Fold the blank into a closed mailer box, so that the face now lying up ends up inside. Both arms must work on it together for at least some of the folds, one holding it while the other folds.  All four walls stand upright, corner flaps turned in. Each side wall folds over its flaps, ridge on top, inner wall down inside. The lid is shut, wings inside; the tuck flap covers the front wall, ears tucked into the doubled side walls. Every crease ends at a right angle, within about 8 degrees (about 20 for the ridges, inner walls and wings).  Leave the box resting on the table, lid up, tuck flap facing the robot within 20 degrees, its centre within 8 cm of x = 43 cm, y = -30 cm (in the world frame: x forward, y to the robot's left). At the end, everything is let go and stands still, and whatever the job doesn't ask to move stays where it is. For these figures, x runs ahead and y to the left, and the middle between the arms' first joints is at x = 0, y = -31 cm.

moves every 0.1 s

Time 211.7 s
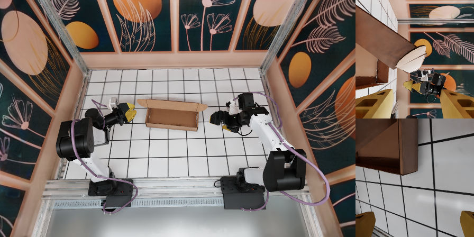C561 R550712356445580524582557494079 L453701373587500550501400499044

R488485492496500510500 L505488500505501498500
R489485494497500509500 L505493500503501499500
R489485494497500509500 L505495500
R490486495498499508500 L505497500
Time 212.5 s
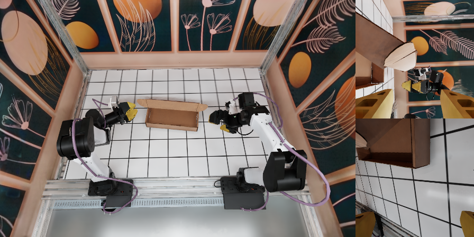C561 R548709355439576521577564491079 L455698372587497548499400495044

hold
hold
hold
hold
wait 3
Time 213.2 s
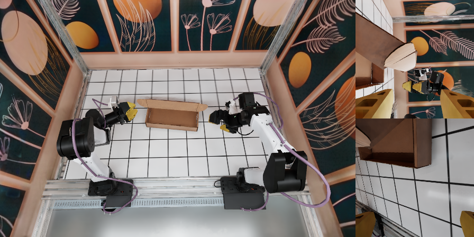C561 R547708355438576522576564491079 L454698373587497549499400495044

R508505512500500499460 L510500497496491500500
R515508524500500499460 L521501493492483501500
R515513538500499499460 L534503490488472502500
R509517545499497500460 L536505495487464503500
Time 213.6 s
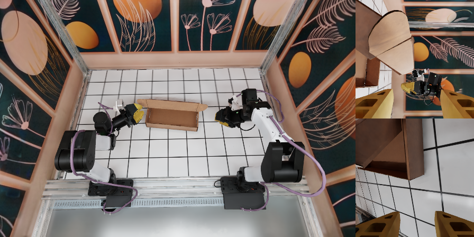C561 R552711362440577522577563488019 L466696368582499558499400500044

R500518549500495500469 L533514505487455504526
R496516554501495501493 L525523514488448505526
R493513547502496501500 L509526518490450505515
R491511538502496501500 L499520519493453505500
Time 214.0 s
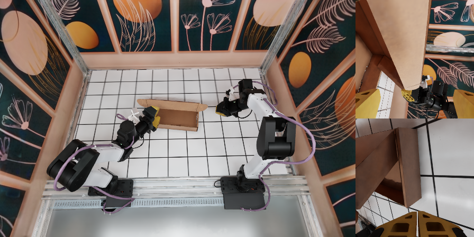C561 R552715377440577519577563488000 L483701366560510580503401510069

R493508521502497501500 L487510519497463503500
R494506511502497501500 L480495519501474500500
R494506505501497501500 L479490515502483498500
R495506504501497501500 L488491509502491497500
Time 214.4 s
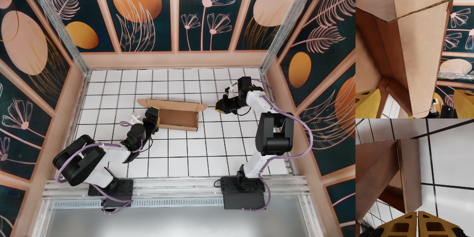C561 R552715380439577519577563489000 L480704370539514591505401513069

R495506503501497501500 L494491506502495497500
R495506503501497501500 L497491505502497497500
R495506503 L499492503501499497500
R497504502 L500494502
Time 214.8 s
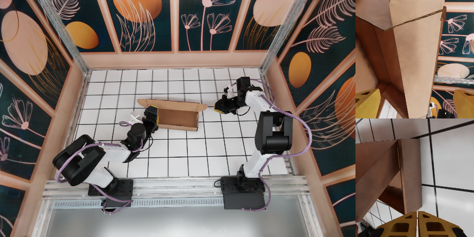C561 R550717380439577519576564490000 L479703371536512592503401512069

R498502502 L499496501
L499497500
L500497500
L501497499
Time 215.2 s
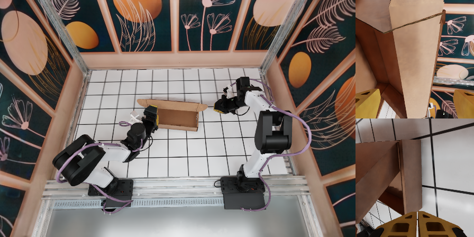C561 R550717381438576519576564491000 L479702371536512593502401512069

L501497499
L501498499
hold
hold
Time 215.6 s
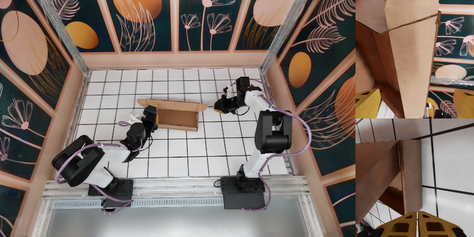C561 R550717381438576519576564491000 L478701371536511593502401511069

hold
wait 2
L504501514
L506501529
L506502527
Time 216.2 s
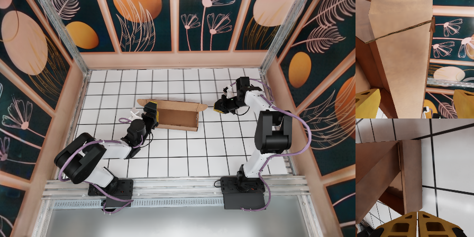C561 R550717381438576519576564492000 L479700375535510593501401511069

L507507527
L508508524
L507507522
L506504512
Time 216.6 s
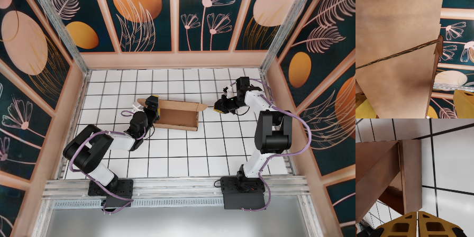C561 R550717381438576519576564492000 L480701384535511593500401512069

L504502504
L503500496
L501498491
L500497486501500502486
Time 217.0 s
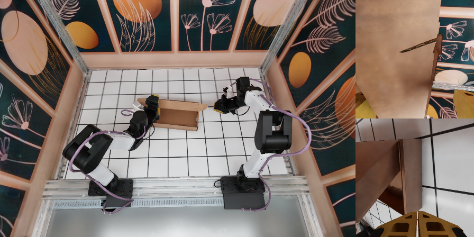C561 R550717381438576519576564492000 L480700384536511593500401512067

L500496483501500501486
L499501483500500502492
L498506483498499503485
L496506484498499503485
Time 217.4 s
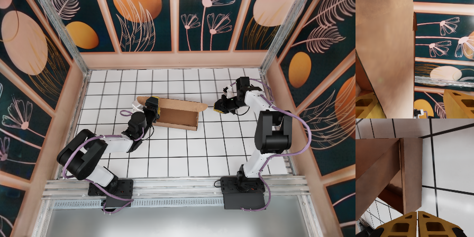C561 R550717381438576519576564492000 L481696381538509592499400510046

L496507486498498503474
L496508488498498503482
L496510490497498504475
L496512492497498504485
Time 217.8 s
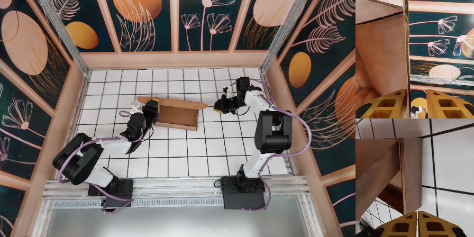C561 R550717381438576519576564492000 L480694379538509592499400510013

L496512493498498504483
L497514493498498503491
L497513494499498503500
L497511494499498502500
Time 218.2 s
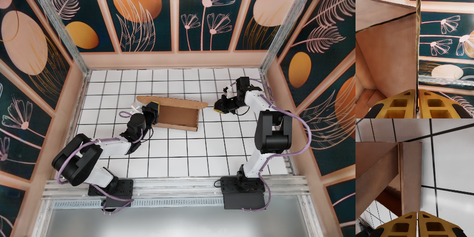C561 R550717381438576519576564492000 L480696378538511592501401511001

L497508496499498502500
L497506497
L497506497
L497505498
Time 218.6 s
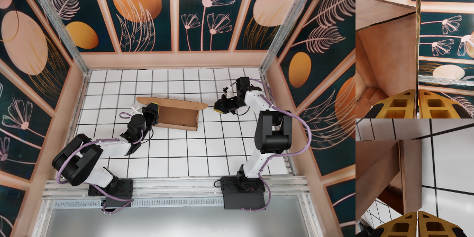C561 R550717381438576519576564492000 L480696378537511592501401511001

L497504499
L498503500
L498503500
L499502500
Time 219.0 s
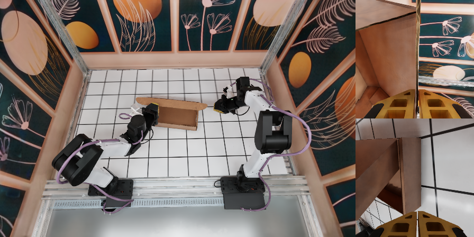C561 R550717381438576519576564492000 L480697377536511592501401511001

L499502500
hold
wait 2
R501495494 L500505495498500501499
R501490489 L499508491496500501499
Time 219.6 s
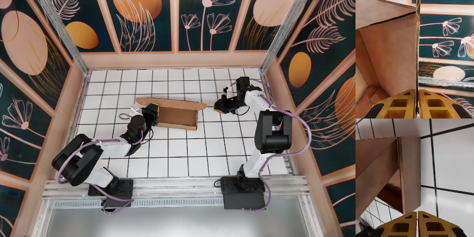C561 R550717381438576519576564491000 L479697377536511593501401512001

R501485483501502500500 L498515483492500501499
R502480477 L498519479488500502499
R502479472502502499540 L497527476486500502499
R502483470501502499540 L497533475485500502499
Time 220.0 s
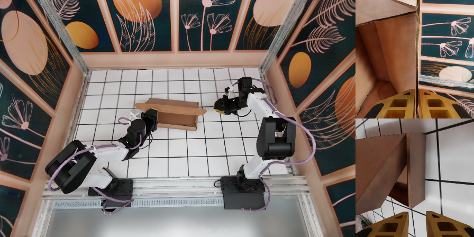C561 R550711377438576522576564493027 L479701371536519591502402520001

R502491468500502499540 L498540476485500502499
R502496468499502499540 L498544477485500502499
R501499468499502499533 L498543482486500502499
R499500469500502499514 L498542486487500501499
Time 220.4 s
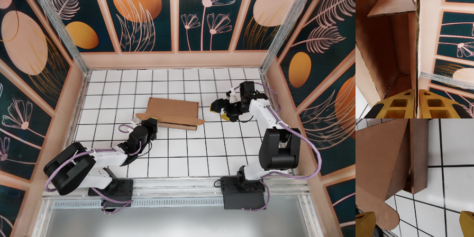C561 R550709369438575522576565492079 L478713364536531588504405532001

R497502469 L499540490488500501499
R495503469 L499538492489500501499
R496504475 L502528495494500499499
R498505481 L504520498497500497499
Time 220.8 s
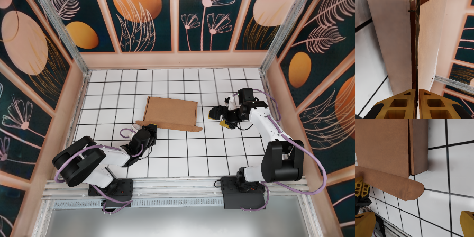C561 R547709360437575521575565491079 L476725361533542585508409542001

R489508490501502497500 L505513499499501497499
R478510496502502497500 L505507500501501496499
R482508500503502498500 L504505500
R484506505504504498500 L504504499
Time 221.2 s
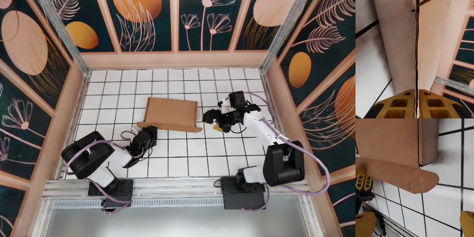C561 R540712356437576517576565492079 L477727361534540585505409541001

R486506507504505498500 L504502499
R484507507504505498500 L504502499
R485508506504504498500 L504502499
R490508507503505498500 L504502499
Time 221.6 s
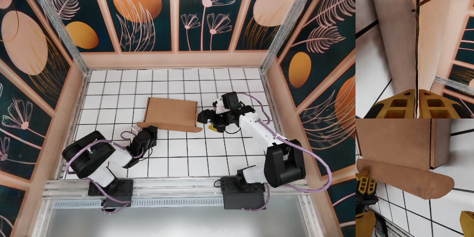C561 R533712357437576518576565492079 L477727361534540585505409541001

R496508507503505498500 L504502499
R498509506503504498500 L503501499
R498509506503504497500 L503501499
R496509505502503497500 L503501499
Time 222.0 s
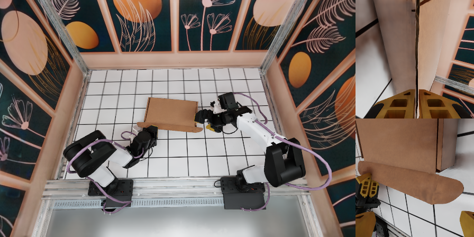C561 R531713357438576519576565491079 L477727361534540585505409541001

R496509505502503498500 L502501499
R496508506503503498500 L502500500
R498506506504503498500
R501506505504503498500
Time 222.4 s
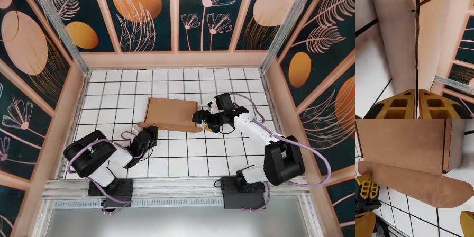C561 R528714357438576519576565491079 L477728361534540585505409541001

R504506505503503498500
R505507505503503498500
R505506504503503498500
R505506504503503498500
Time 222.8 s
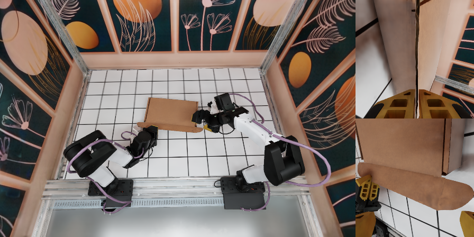C561 R528715358438576520576564490079 L477728361534540585505409541001

R504505503502502498500
R502501504
R501499503
hold
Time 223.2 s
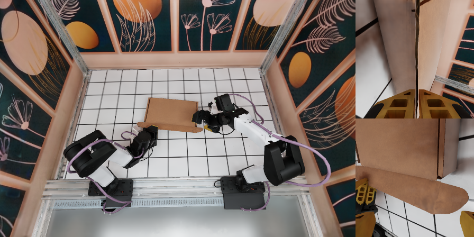C561 R529715359440577522577563490079 L477728361534540585505409541001

hold
hold
hold
hold
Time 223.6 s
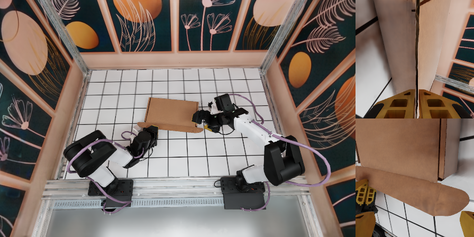C561 R529716359440577522577563491079 L477728361535540585505409541001

hold
hold
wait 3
R496508500
R491517501
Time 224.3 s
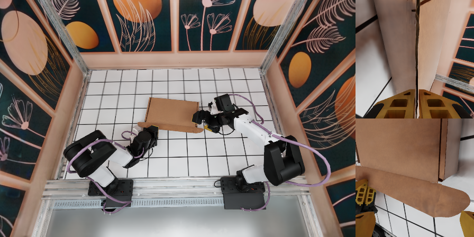C561 R529716358440577522577563490079 L478728361535540584505409541001

R492520500
R494520499
R495517500
R493515500
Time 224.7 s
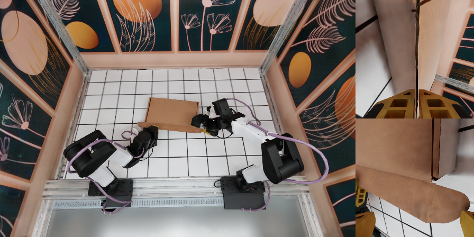C561 R528722356440577521577563490079 L478728361535540584505409541001

R490515500
R489514501
R492510503
R492507504
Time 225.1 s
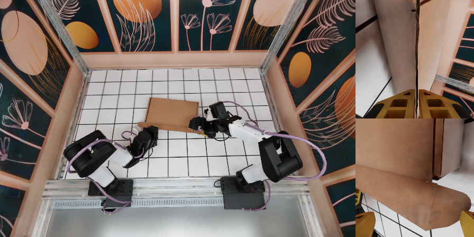C561 R525725355439576522577563491079 L478728361535540584505409541001

R491507504
R491508503
R491508502
R491507503
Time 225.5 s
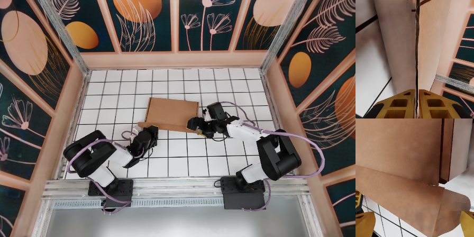C561 R523726356439576522577564491079 L478727361535540584505409541001

R492506503
R493506503
R495504504
R496504503
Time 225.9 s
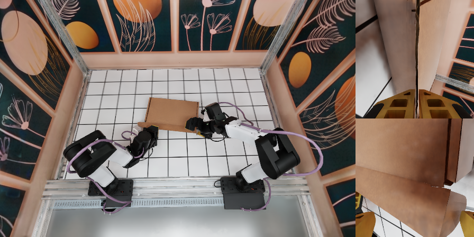C561 R521727356439576522577564491079 L478727361535540584505409541001

R497503503
R498503503
R498503503
R498503503
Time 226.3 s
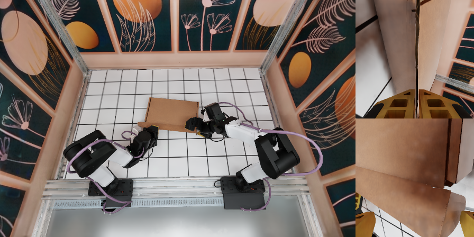C561 R521727356439576522577564490079 L478727361535540584505409541001

R498503502
R498500502
R498499502
R499498502
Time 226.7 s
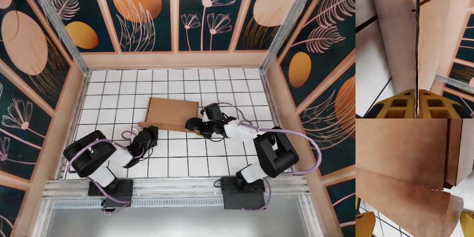C561 R521728356440577522577563490079 L478727361535540584505409541001

R499498502
R499498501
R499498502
R499498502
R499498501
R499498502
R499498501
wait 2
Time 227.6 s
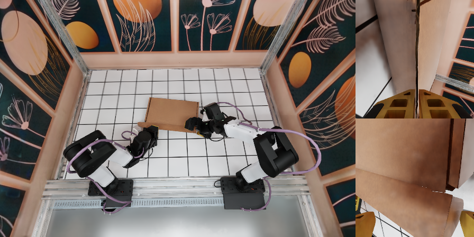C561 R521728356440577522577563490079 L478727361535540584505409541001

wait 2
R503499500
R506499499
R509498499
R511497498
R510497497
R508497495
R505497494
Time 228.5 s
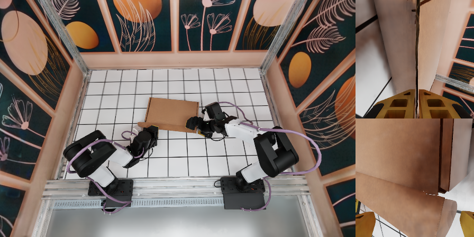C561 R522728357440577523577563489079 L478727361535540584505409541001

R504497494
R504497494
R504497494
R504497494
